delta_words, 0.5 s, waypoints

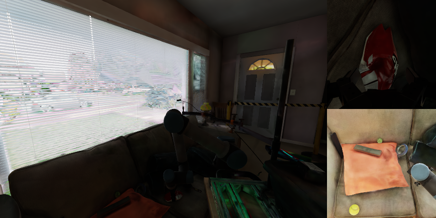R 66 818 903, 14 87 47, -3 -47 88, 85. Camera 905, 0 17 99, 100 1 0

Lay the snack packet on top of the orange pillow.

R right 7 down 34 away 5 cw 1 open 1
